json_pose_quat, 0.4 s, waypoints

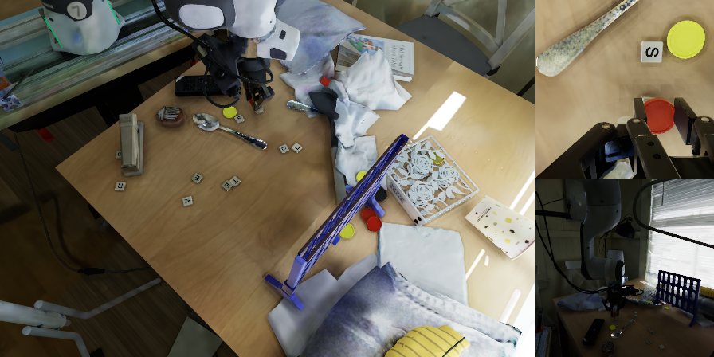R 398 225 43, -1 1 -100, -100 8 1, 30. Camera 844 -68 676, -37 28 -89, 58 81 2
{"arm": {"position": [0.398, 0.225, 0.043], "rotation": [0.002, 0.678, -0.735, -0.008], "gripper": 0.030}}

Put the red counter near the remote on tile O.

{"arm": {"position": [0.399, 0.229, 0.028], "rotation": [-0.001, 0.675, -0.738, 0.001], "gripper": 0.000}}
